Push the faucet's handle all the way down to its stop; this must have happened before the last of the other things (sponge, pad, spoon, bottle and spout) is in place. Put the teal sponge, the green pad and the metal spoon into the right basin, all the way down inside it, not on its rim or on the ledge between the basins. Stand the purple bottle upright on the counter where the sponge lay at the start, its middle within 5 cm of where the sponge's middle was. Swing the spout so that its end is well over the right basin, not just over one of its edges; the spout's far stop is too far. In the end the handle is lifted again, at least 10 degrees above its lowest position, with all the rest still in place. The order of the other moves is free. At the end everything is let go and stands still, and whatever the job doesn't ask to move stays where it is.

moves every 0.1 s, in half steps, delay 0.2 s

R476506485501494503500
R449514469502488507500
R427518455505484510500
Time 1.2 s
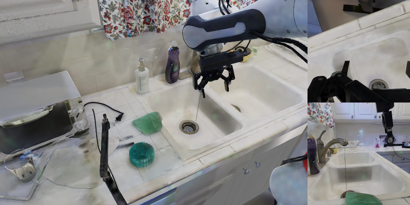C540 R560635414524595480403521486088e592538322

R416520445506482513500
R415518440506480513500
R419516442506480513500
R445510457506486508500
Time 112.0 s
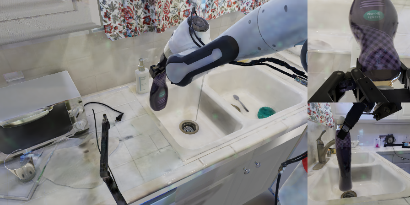C540 R505635451468583547416499446054e588541333

R503498408502506501490
R502498403504506501490
R503498401504506501490
R500500394504506499490
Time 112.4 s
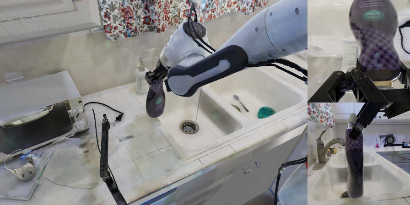C540 R501635439469583547415499447054e590539327

R506500411
R509500410
R511500410503506499490
R509502402503506499490
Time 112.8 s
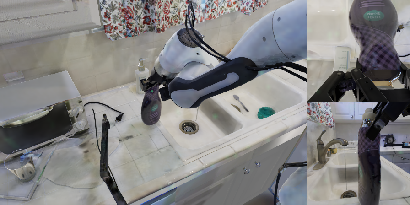C540 R496635426468582548415498447054e591538321

R516502419503506497490
R517502417503508497490
R517502415504508495490
R514502405504508495490
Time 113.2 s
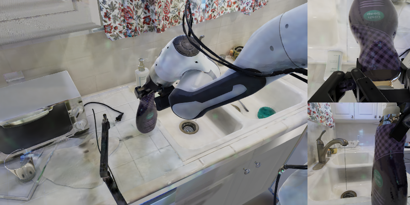C540 R492635416468582547415497448054e593538315

R519502424504508495490
R519502422504508495490
R520502420506508496490
R514504412506508496490
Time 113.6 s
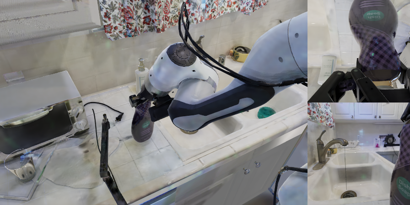C540 R488635404468582547414497449054e594538309

R518504430506508496490
R521506435506508496490
R526508445506508496490
R524510449506508496490
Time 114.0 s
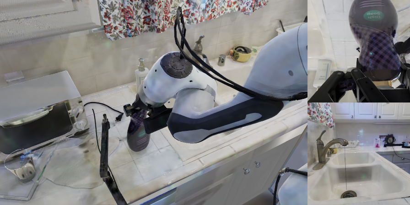C540 R485636392469582547414497450054e595538304

R528510463506508496490
R530516475506506496490
R534522487506506496490
R536526494506506496490
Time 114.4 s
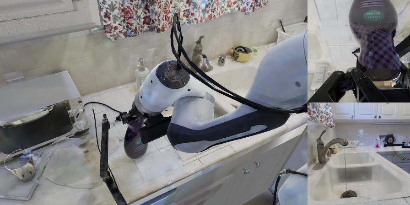C540 R483637385470583548413497450054e595538301

R534526499506506496490
R533524503505506498490
R530524504505504498490
R528524506505504498490
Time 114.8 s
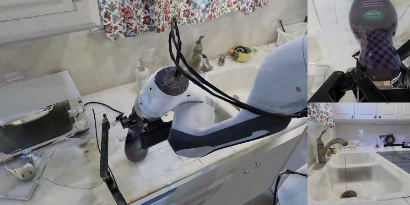C540 R484639384471583548413498451054e595539301

R526524505504502499490
R524522504
R524522504
R524518504
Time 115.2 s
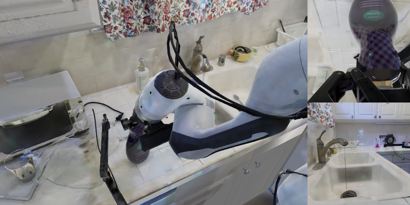C540 R485641384471583548413498452054e594539301

R524514504
R524512504504504499490
R524510504504504499490
R522510504
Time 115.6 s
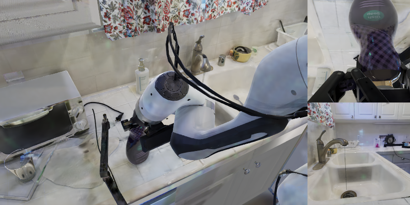C540 R485642385471583548412498452054e594539301

R521508501
R519510500
R517510500
R513510498
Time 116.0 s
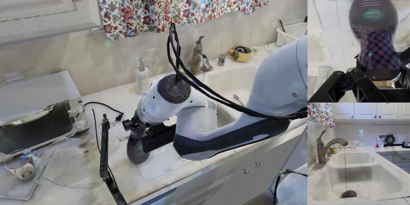C540 R486642385471581550412498453054e594539300

R509510499
R507510498
R504510499
R503510499
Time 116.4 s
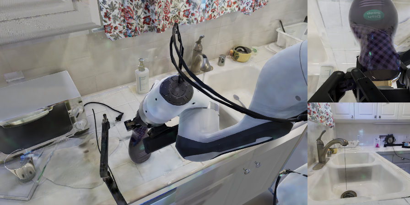C540 R487642385471581551412498453054e594539299

R503510499
R503510499499500497535
R503510499499500497535
R503510499499500497535
R499506497499500497527
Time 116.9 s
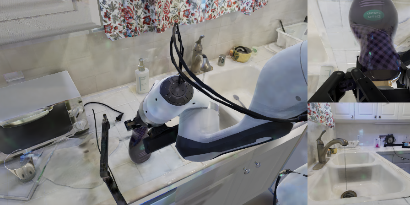C540 R488643385472581551412499453066e594539299

R494500498498498499517
R490496499499498502508
R488494498
R488494498
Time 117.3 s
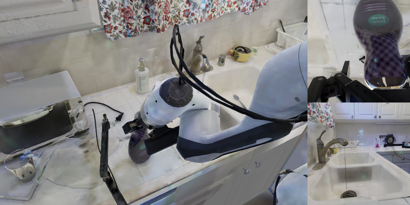C540 R489644385473582551412500453088e594539299

R488494498
R488494498
R490496499
R492498497
R496500499
R511460474
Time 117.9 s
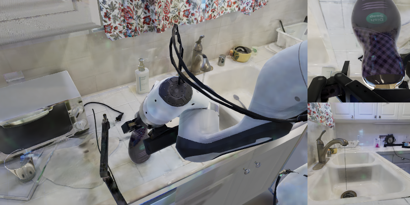C540 R488643385473582551412500453088e595539299

R526420450
R557386446
R586366450503506499500
R605388480504508499491
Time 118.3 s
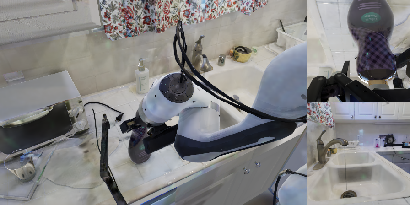C540 R489634380472582549412498452088e602540295

R614422507503510499491
R617456529501510498494
R594482527498510499500
R583490536498508499493
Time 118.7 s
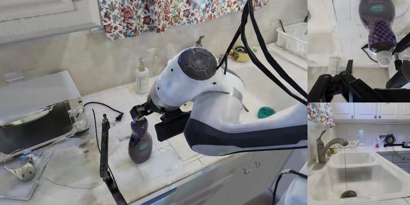C540 R501621382474581552411500455079e615544287

R576490544498508499493
R580488556498510499493
R570490548498510499500
R563494556498510499493
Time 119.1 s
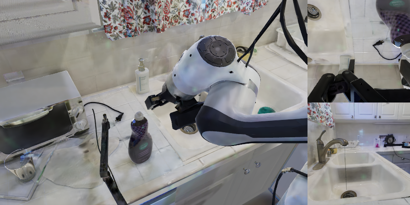C540 R509619389475581553409499458072e618545284

R556496564498510499493e495496507
R554496576498510499495e486490516
R542496568498506499500
R533494575501506498493
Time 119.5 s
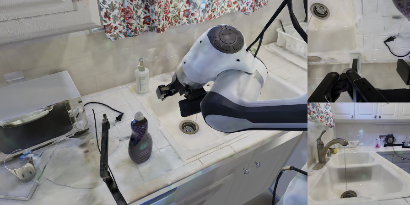C540 R517618398477582553407499462065e618545285

R530492583501506498493
R530490594503508499500
R524492581501506498500
R526492583500506500494
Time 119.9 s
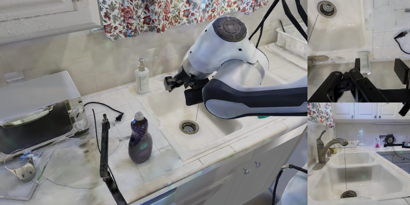C540 R522617408479582553406499465058e615543288

R527492586500506500494
R532490596502508501500
R526492581503506499500
R526492583503506499493
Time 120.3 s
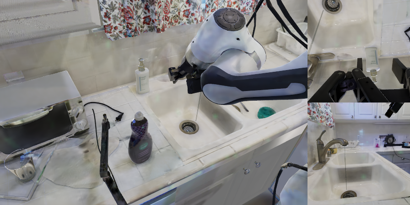C540 R526616420481582554405499469052e611541294

R525490585503506499493
R530488595503508499495
R526488581503506499500
R527488586501506498493
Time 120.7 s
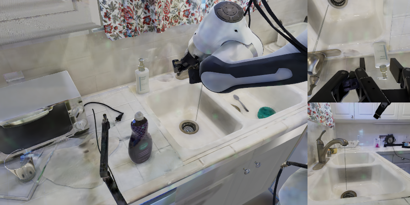C540 R530615431483582555404499472045e607539301

R526488588500506500493
R530486595502508501495
R524488581502506501500
R526488583502506501494
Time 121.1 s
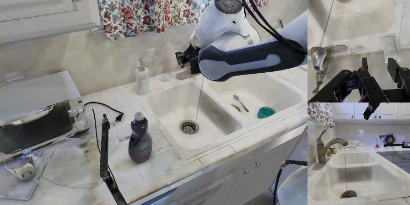C540 R535615444486582555403499476038e603538309

R526488588502506501494
R530486595502508501495
R524486581502506501500
R523486585502506501493
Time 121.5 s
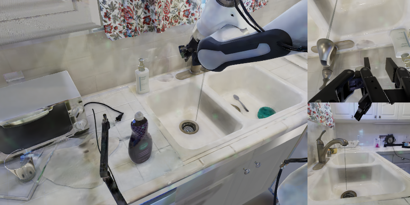C540 R539614454488582556402500479032e600537316

R524486587500506500493
R528484595499508502494
R522486580499506502500
R524486583499506502494
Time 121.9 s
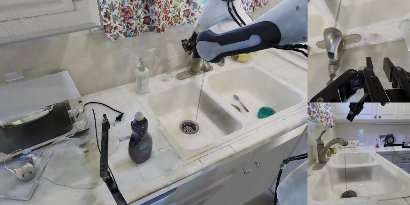C540 R543613466490582557402501483024e597538324

R524484583499508502493
R529482591499508504494
R524484576497508503500
R527484580497508501494
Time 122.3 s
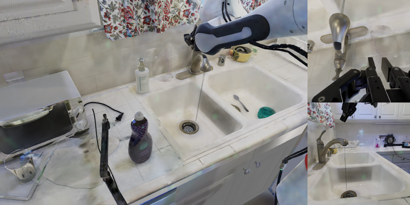C540 R547613478492581558401501486018e594539332

R526484583497508501494
R529482591497508501500
R524482576497506503500
R526482581497506503493
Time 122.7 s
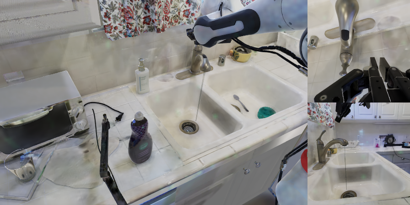C540 R551612489494581558401501489012e592542340

R527482586497508503493
R530480594497508503495
R525482579499508502500
R524486583499506502495
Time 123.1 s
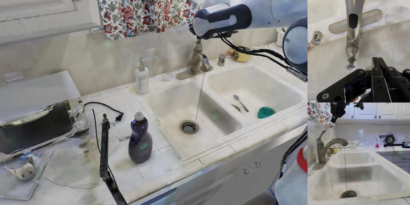C540 R556611500496582558400501493005e589546349

R524490587499506504495
R527492592497506503500
R524490581499506504500
R520494575
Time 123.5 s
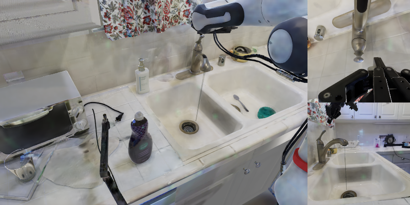C540 R560612511498582558400501496000e588551358

R515496565
R513494558
R512492549
R511490542
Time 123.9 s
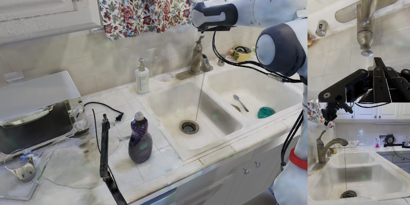C540 R563614521500581558400501498000e587557366

R509488535
R507486528
R506484525
R505484523
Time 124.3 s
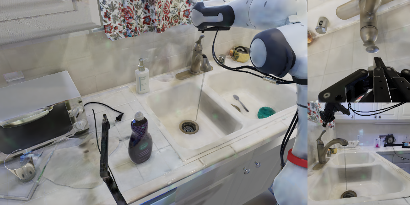C540 R565616526500581558400502498000e586562371

R505484523
R504484518
R502484513
R500482506498498506500
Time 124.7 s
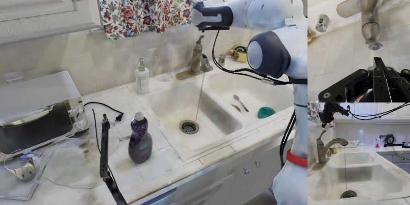C540 R565617529500581558400502498000e586564373

R499480504498498506500
R499478502498498506500
R500480500
R500488500
